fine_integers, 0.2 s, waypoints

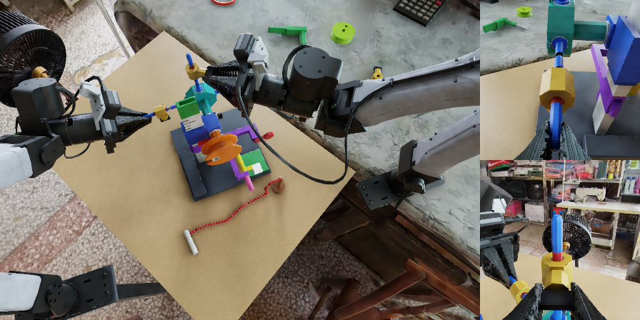R 267 -35 255, 60 80 0, 80 -60 0, 21. L 284 119 154, 5 -95 -32, -100 -6 2, 7. Camera -83 15 709, 36 -10 -93, -32 -95 -2
26730,-3519,25466,-16634,-8333,-16664,2069,28364,11850,15401,15029,-13886,10600,742

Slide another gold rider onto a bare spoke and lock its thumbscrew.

26786,-3629,25778,-16536,-8224,-16848,878,28385,11841,15430,15013,-13895,10628,468
